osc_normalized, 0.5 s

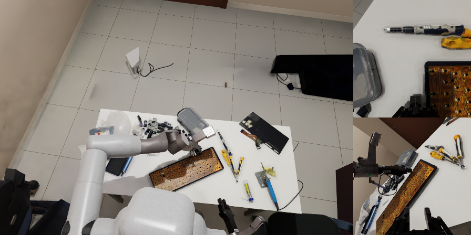R 189 -241 79, 91 34 -22, 5 -63 -77, 26. L 454 -134 22, 26 -46 -85, -87 -49 0, 0. Camera 1 -36 1215, 46 3 -89, 10 -100 2

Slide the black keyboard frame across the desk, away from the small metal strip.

[-0.110, 0.153, -0.054, 0.419, 0.009, -0.036, 0.25, -0.190, -0.172, -0.004, -0.005, -0.001, -0.187, 1.00]
